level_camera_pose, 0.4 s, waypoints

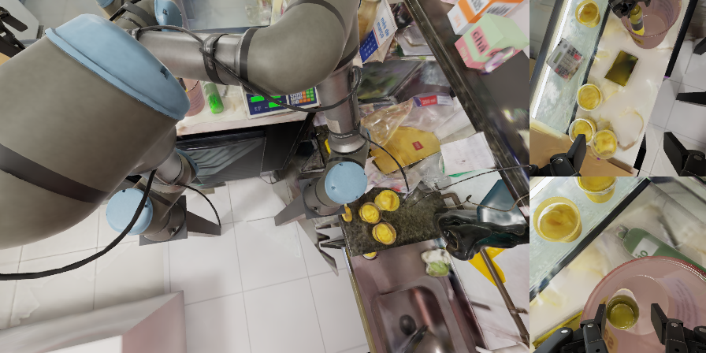R -295 604 601, 15 96 22, 83 0 -56, 55. L -551 405 462, 7 96 28, 50 21 -84, 86. Camera 751, 7 95 31, 100 -8 0
R426651400515596522583500444055 L362601365507596528550521416086

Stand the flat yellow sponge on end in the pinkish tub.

R439616397504599509564505423054 L375631380523596517529510405088
